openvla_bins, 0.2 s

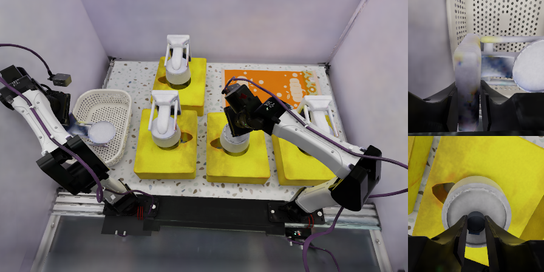R 113 -26 818, -19 -6 98, 93 -34 16, 25. L -488 -52 800, -13 5 99, 99 11 13, 24. Camera 893, -1 -47 -88

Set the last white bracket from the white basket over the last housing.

128 128 128 128 128 128 0 128 127 127 128 128 128 0
